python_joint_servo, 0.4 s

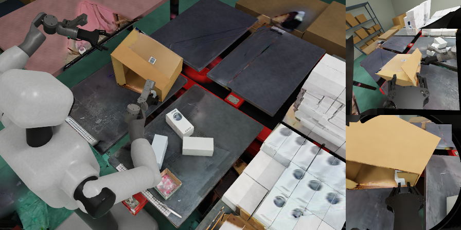R joints 42 -1 -69 -64 62 14 -43, 581 128 38, 83 28 -48, 29 -95 -5, 24. L joints -32 73 16 -80 -44 15 -61, 530 375 299, 64 -66 -40, -76 -60 -23, 72. Camera -46 -560 1176, 43 38 -82, 67 -75 0
right.servo_j([0.737, -0.012, -1.211, -1.110, 1.074, 0.242, -0.742])
right.gripper.move(0.024)
left.servo_j([-0.561, 1.267, 0.285, -1.395, -0.768, 0.265, -1.073])
left.gripper.move(0.072)

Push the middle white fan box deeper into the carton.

right.servo_j([0.737, -0.001, -1.206, -1.129, 1.080, 0.241, -0.741])
right.gripper.move(0.023)
